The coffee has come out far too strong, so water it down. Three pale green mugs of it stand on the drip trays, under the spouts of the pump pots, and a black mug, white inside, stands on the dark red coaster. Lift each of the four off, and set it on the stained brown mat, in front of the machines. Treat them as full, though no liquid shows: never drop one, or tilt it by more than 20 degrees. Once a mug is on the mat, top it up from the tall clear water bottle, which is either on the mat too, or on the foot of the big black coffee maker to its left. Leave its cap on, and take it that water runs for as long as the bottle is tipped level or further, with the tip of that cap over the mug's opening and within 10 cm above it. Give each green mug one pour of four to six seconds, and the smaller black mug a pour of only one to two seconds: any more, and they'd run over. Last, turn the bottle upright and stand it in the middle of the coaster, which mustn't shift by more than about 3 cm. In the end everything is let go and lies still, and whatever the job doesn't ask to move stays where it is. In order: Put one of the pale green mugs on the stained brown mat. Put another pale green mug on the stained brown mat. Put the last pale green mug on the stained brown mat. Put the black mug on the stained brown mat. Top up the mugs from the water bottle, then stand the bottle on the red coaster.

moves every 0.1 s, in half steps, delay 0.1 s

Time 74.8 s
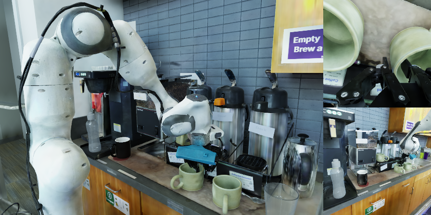C511 R539611448513596526411499546031e446480392

R491422488500504498507
R483404483502508500507
R476400501502516502509
R471406519502524502500
R470418541502530502500
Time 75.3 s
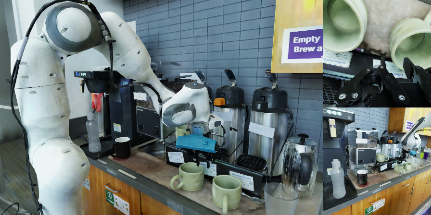C511 R540599450516595526412502547040e441478388

R472430555502534502500
R476436559500536504500
R480440557500538504500
R484440555500542502500
R484438553500544502500
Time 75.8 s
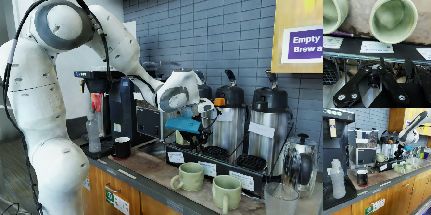C511 R536586464521594526422501562042e435477386

R484438551498546500500
R484438551498548500500
R484440547498546500500
R486444545500544500500
R490452540498540500500
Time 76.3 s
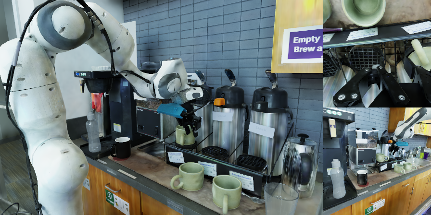C511 R532576478528594521439500580042e433477388

R493460534498536500500
R497468530498532500500
R501474530496530500500
R503478526496528502500
R503480524496526502500
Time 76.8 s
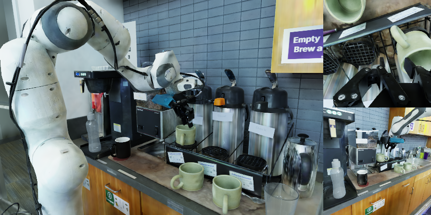C511 R529568487532593518454499589042e433477390

R505488512496520502500
R506490510496518500500
R506490506496516500500
R506492504496514500500
R504490504496514500500
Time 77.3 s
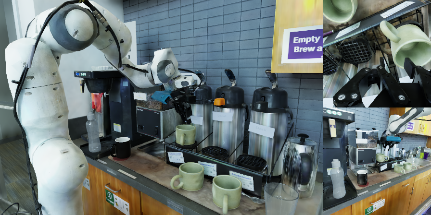C511 R529565492533593516461498592042e434478392

R504492504496514500500
R504492502494514500500
R502492502494514500500
R502492504496514500500
R502492502496512500500
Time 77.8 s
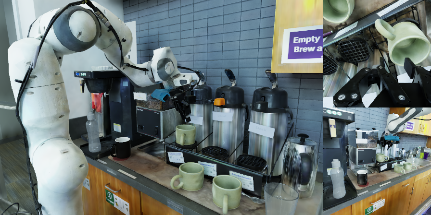C511 R528564494534593514465498594042e435478393

R504496496496510500500
R504498492494510500500
R504500490494508500500
R504500490494508500500
R502498490496508500500
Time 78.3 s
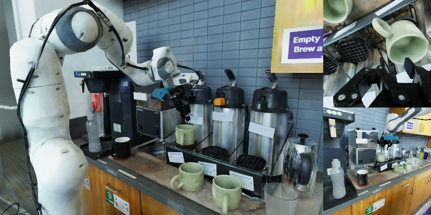C511 R528563495534593513467499594042e436478394

R502498492496506500500
R502498494
R502500496
hold
hold
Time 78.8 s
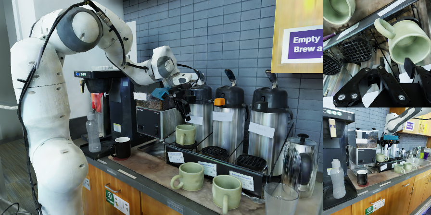C511 R529563494534593511470500595042e436478394

hold
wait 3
R500516504
R500532506
R504548508
R506560510
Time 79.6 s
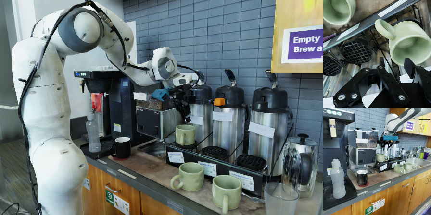C511 R529565494534594510470501595042e437478395

R510560510
R512558508
R512550506
R512544504
R508530504
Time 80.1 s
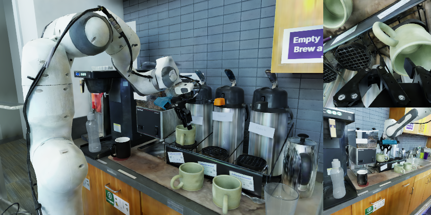C511 R531575496533594509470502595042e442480399

R506526502
R506522502
R504518502
R506520500
R506520500
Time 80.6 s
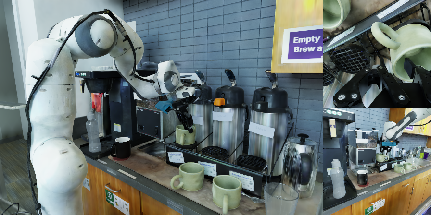C511 R532579496533594509470502595042e444480400

R506518500
R506520500
R506520500
R504516500
R502512500
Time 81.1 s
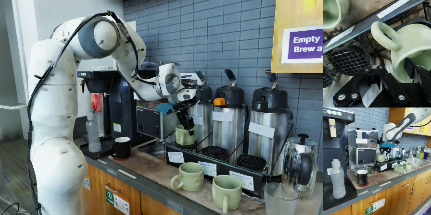C511 R533582497533594509470502595042e445481401

R502508500
R500504500
hold
hold
R500504496504500498460
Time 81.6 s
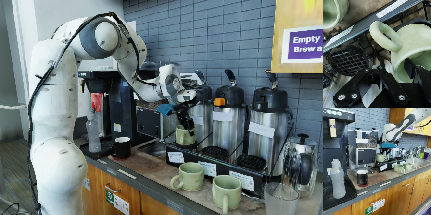C511 R534583497534594510470501595042e446481402

R498504496502500498460
R496502496502500500461
R494498498500500500471
R494496500500500500480
R494494500500500500490
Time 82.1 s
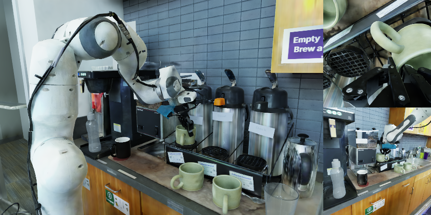C511 R534584497534593511470500595009e446481402

R496494498500500500492
R496494498500500500492
R498494498500500500492
R498494498
R500496498
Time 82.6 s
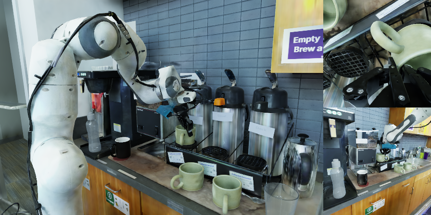C511 R533584497534593511469500595009e446481401

R500496500
R502496500
R502496500
R502496500
R500496502
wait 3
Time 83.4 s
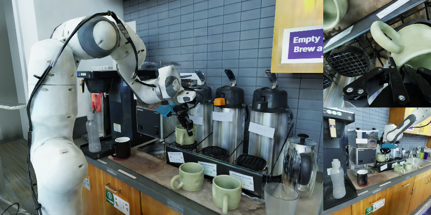C511 R533583497535593511470500595009e444481400

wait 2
R490484492
R481466483
R461462464500504500491
R444462446
R429474431500504500491
R421484423
R419492421500504502492
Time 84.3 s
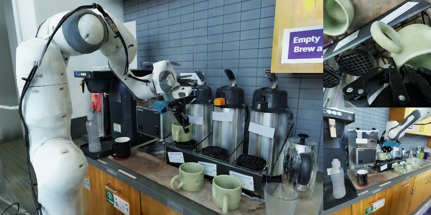C511 R527577491535593511472500596009e437479395

R419496421500506500491
R421500421500506500491
R423502421500508500491
R423506423500512500491
R425510425500514500491
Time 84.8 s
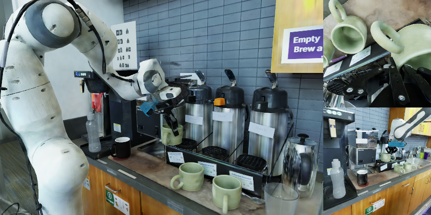C511 R514577478534593509475500597009e424477384

R435528435500522498491
R442546446500528498491
R459564464500526498491
R479576479500522498491
R498576492502516496491
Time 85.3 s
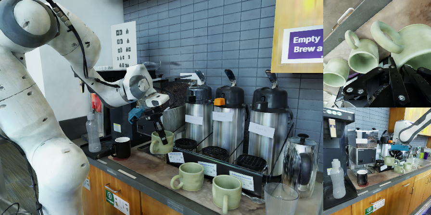C511 R501584468534594504489500599009e415478378

R510576500502510494491
R514572507500506496491
R514568509
R513562513
R513556513
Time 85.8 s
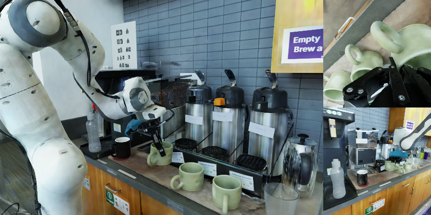C511 R500596466535594501495501600009e418477383

R513550513
R511544512
R511532512
R509528512
R509526512
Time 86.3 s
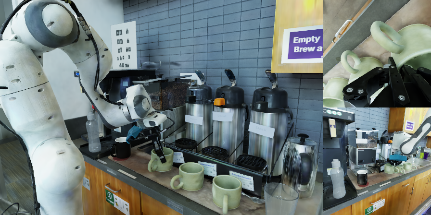C511 R500603466535594500496501600009e423477387

R510520510
R508522510
R508522510
R508524510
R508524510
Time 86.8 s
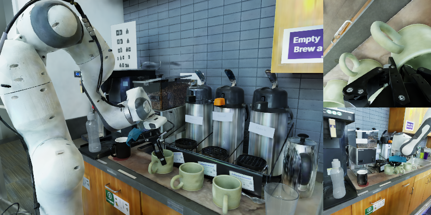C511 R501606467535594500496501600009e425477389

R508522510
R506520510
R506516510
R506514510
R508510510
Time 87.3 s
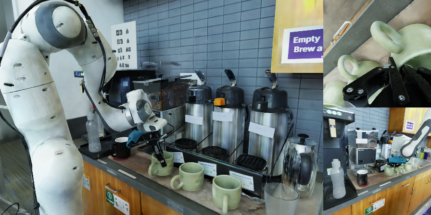C511 R501608467535594500496501600009e426477390

R508510510
R508510510
R506510510
R504508508
R504506506
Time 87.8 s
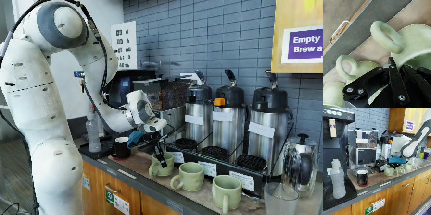C511 R501609467536593501495501600009e427477391

R502502504
R502498504
R502496504
R502496502
R502496502
hold
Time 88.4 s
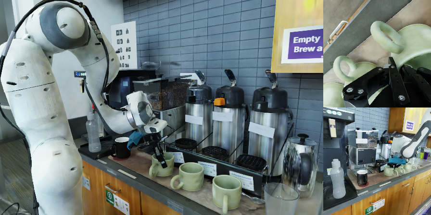C511 R501610468536593502495500600009e428477392

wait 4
R500504498
R500508498
R500510498
R500512498
R500510500
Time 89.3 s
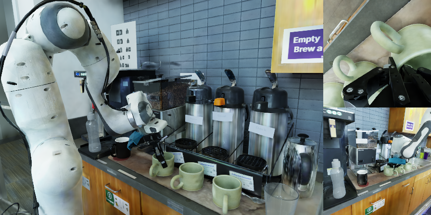C511 R501610468536593502495500600009e428477392

R500508500
R500506502502500500522
R500504502502500500522
R500504502502500500522
R498506500500500500513
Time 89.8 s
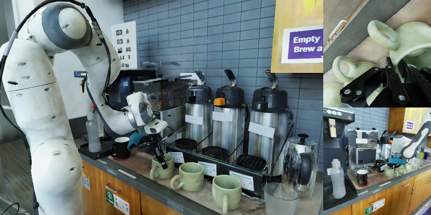C511 R502610468536593502495500600022e429477392

R496508498
R494508496
R496508496
R496506496
R498504496
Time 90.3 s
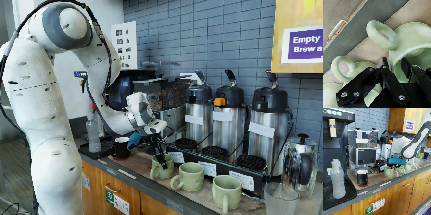C511 R502610468536593502495500600031e429477392

R498502498
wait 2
R492476498
R486452497
R474428501500498500506
R462410500498496500506
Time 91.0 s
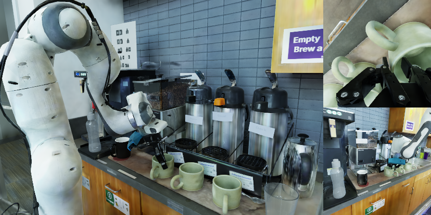C511 R501609469536593502496499600031e428477391

R447412514496488502511
R439424529496480504506
R434440543496474506505
R434454553496472508500
R433462559494470510500
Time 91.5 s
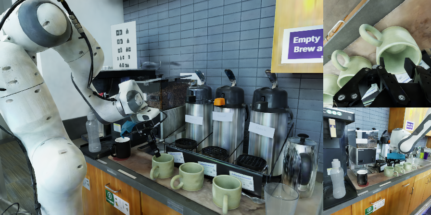C511 R493597475536593505488499599042e418477385

R433466561494468512500
R431468565494466512500
R431472569494466512500
R429474571491464514500
R427478573491464514500
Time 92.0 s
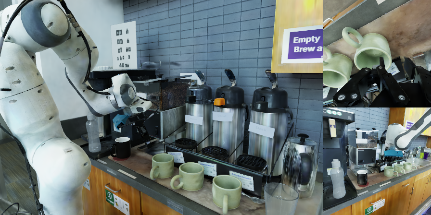C511 R481591487533594511467501595042e418477384

R425478573491462516500
R425480575491462516500
R425482573491464514500
R425484573491464514500
R427488569491468514500
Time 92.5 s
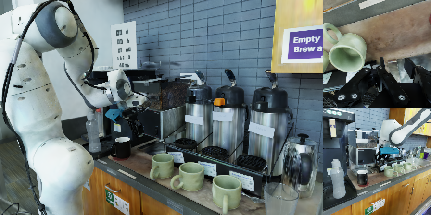C511 R471588499527595514450501587042e421477387

R429488567491470514500
R435490561491474514500
R440492556494476512500
R444492550494478512500
R446494544494480512500
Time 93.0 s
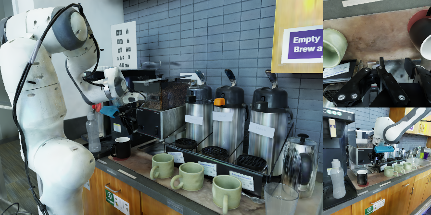C511 R461586510523596516438501578042e424477393

R450492540492480512500
R452492536494482510500
R463494526494486510500
R465494523494488510500
R467494519494488510500
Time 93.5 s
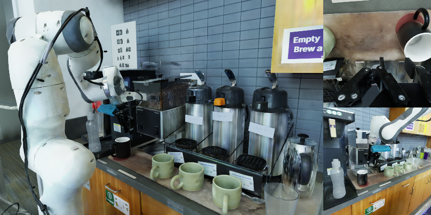C511 R456586516520597517432501573042e427478397

R467494517494490508500
R467494517494490508500
R467494515494490508500
R469494515494490508500
R471494515494490508500
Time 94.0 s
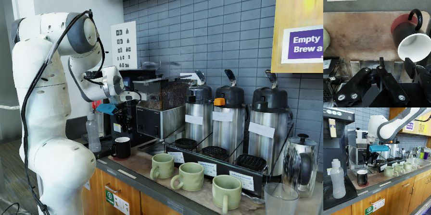C511 R454586519518597517430500571042e428478399

R469494515494488508500
R474494511494490506500
R476494507494492506500
R480494503494492506500
R482494501494494506500
